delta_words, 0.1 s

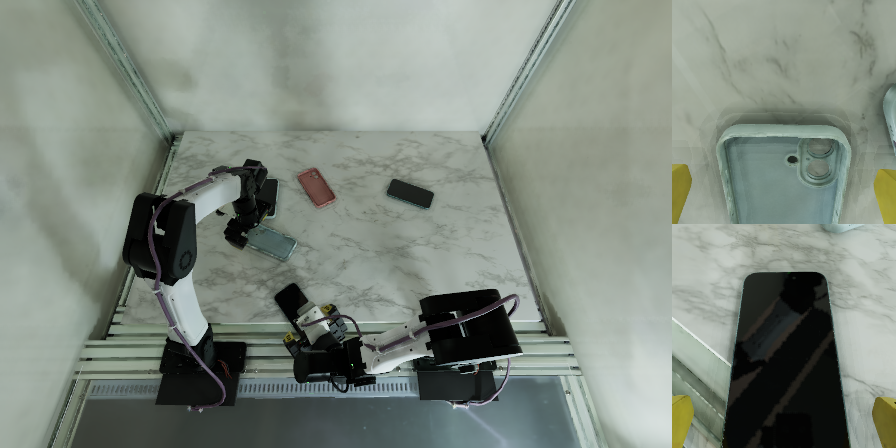R -64 820 185, -49 59 65, 79 -2 61, 93. L -240 817 451, -9 100 2, 43 2 90, 92. Camera 851, 1 87 50, 100 -1 0

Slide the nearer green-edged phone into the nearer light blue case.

R right 1 down 11 near 1 tipaway 0 open 1 L right 1 down 11 near 3 tipaway 0 open 1
